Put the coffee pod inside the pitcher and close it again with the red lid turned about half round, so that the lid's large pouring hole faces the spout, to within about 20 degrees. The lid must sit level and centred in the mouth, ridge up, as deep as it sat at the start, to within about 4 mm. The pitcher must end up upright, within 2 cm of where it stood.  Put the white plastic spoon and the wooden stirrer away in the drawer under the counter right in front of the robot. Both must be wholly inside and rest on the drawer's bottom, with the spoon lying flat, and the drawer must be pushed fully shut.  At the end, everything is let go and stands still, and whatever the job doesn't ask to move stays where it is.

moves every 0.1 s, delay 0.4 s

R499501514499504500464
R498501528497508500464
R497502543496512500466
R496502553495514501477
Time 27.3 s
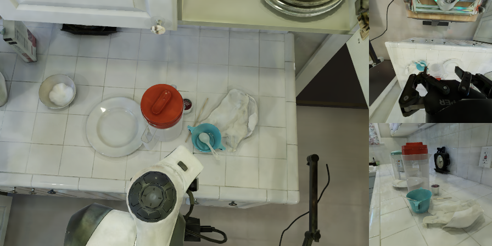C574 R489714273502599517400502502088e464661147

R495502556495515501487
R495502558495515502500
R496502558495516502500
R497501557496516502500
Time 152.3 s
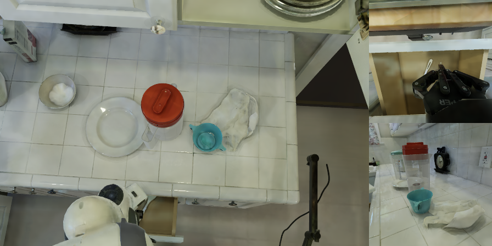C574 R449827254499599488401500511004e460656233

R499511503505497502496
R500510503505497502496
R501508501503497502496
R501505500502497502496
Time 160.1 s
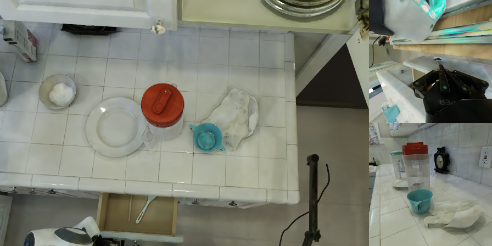C574 R448812233557582497418557507000e452648209

R502500525507496503500
R502500531509495504500
R503499537511494504500
R503499540512494504500
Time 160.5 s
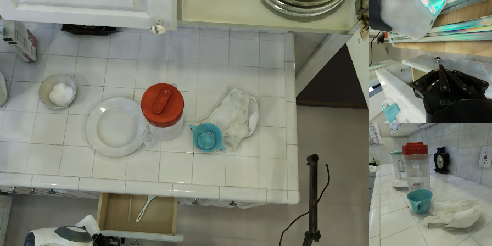C574 R448812236556583501417556506000e452649210

R503502541513494504500
R503505543513494504500
R502511544514494504500
R502516544513494504500
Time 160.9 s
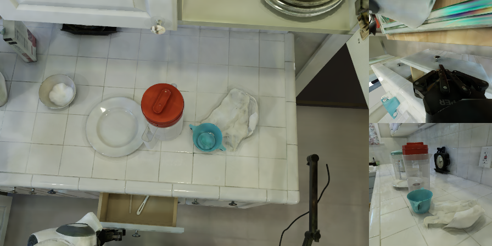C574 R449813243554584511416553506000e453649211

R501520545513494504500
R501522543513494504500
R501517535510496502500
R501515533509497501500
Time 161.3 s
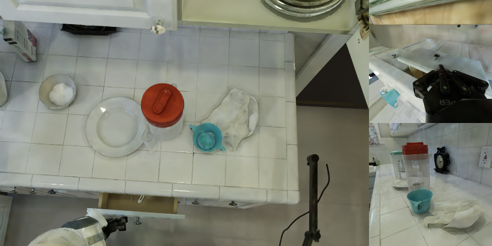C574 R450814254548583527413549507000e453650216

R501512531509498500500
R502509529509498500500
R503507528508498500500
R504504527507498499500
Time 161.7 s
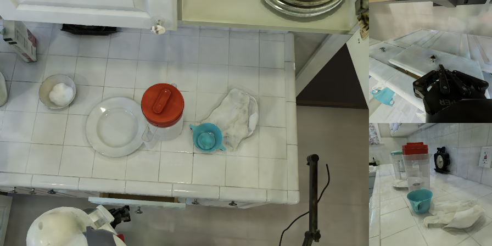C574 R450821264542582540410543506000e452654227

R505502525506499499500
R505500524504499499500
R505498523504499499500
R505497520503500498500
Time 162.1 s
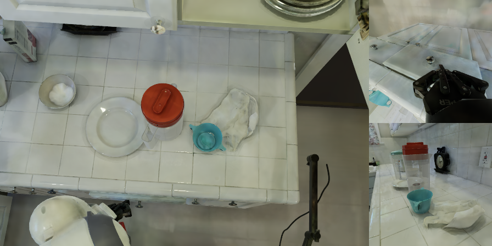C574 R449824269539580545409540507000e450657233

R505496520503500498500
R505496520502500498500
R505496517
R505496515
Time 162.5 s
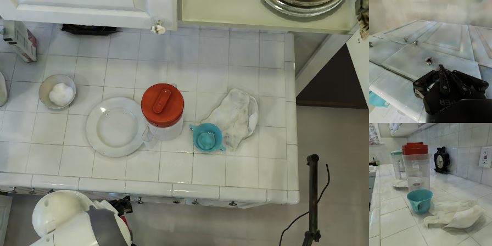C574 R449825272538580547408540507000e450659235

R505496513502499498500
R505496512501498498500
R505496511501499498500
R505496510
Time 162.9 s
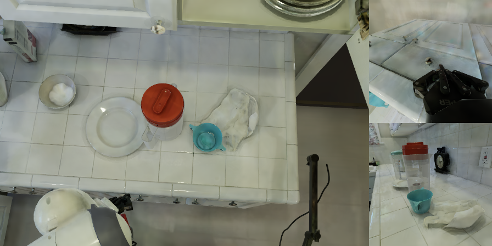C574 R450825274538579547408539508000e451659236

R504496509
R503496509
R503496509
R503496509
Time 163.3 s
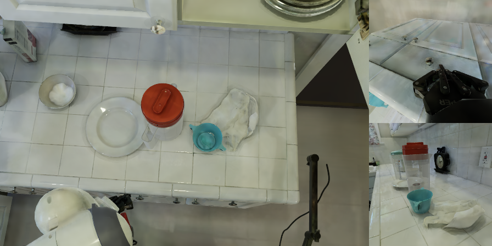C574 R450825275538579548408539508000e451659236

R503496509
R503496509
R503496509
R503496509
R503496509
R503496509
R502498505
R500500500500500500500
R499499491498501500500
R499498483496502500500
R498495478494503500540
R496492473491504500540
R494485472489505499540
R492478472488505499540
R491472473487505500540
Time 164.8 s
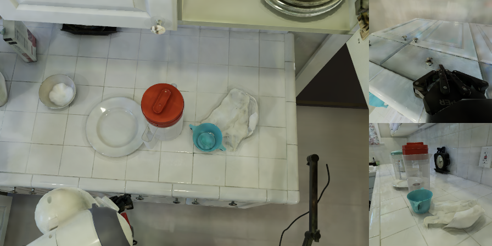C574 R450825275538580547408539508001e451659236

R491469472487505500538
R492468472487504501528
R493468471487504502519
R496472471488503504509
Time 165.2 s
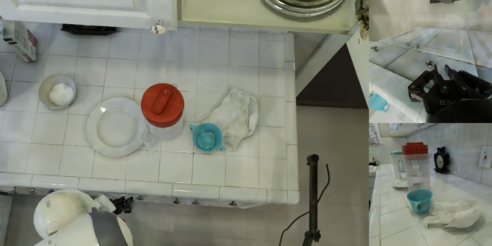C574 R448823270542584534410542510041e452657232

R498475472490503505500
R501482476493502504500
R502488480496501502500
R501492483
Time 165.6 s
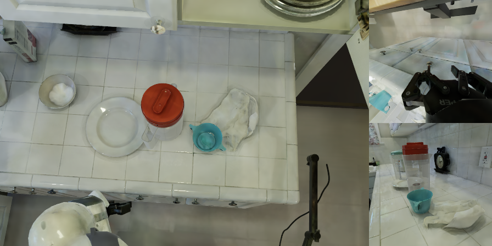C574 R445816265543588521410542509070e454652223

R500496485
R500497486
R500497486
R500497489
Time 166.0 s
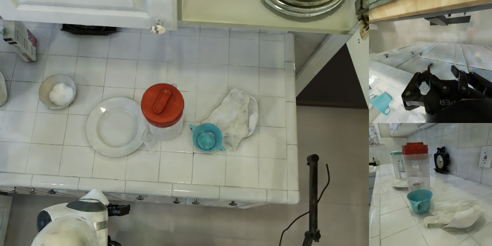C574 R445812263541590516409541508070e456649216

R500496493
R500497497
hold
hold
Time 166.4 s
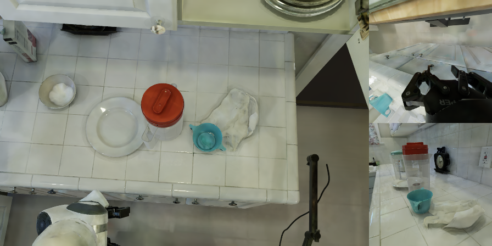C574 R445812260541590514409540508070e456649214

hold
hold
hold
hold
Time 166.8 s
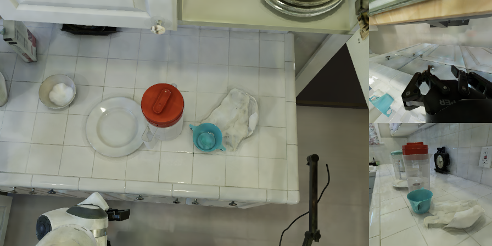C574 R445811259541590515409540508070e457648212

hold
hold
hold
hold
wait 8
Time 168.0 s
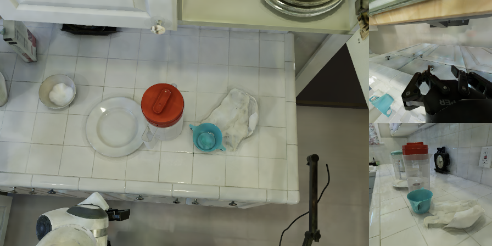C574 R445811259541590515409540508070e457648212

hold
hold
hold
hold
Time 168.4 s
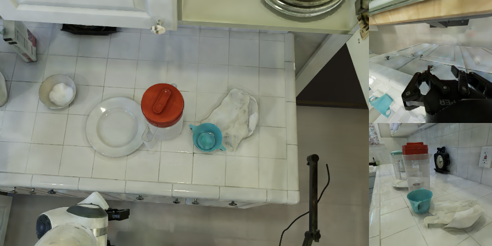C574 R445812259541590514409540508070e457649213

done
